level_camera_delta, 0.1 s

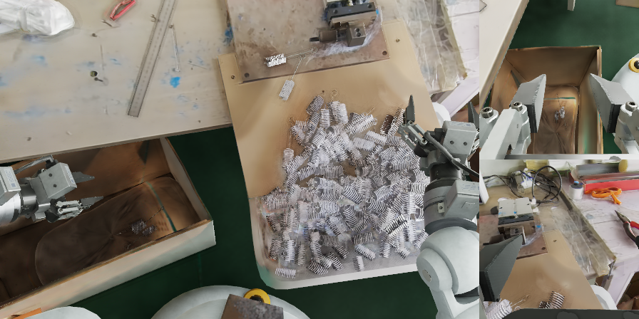R 344 917 348, 11 27 95, 99 0 -12, 98. L -274 1046 218, 57 77 28, 45 0 -89, 43. Camera 1090, 0 97 25, 100 0 0

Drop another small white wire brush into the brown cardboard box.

L544479520499494500501
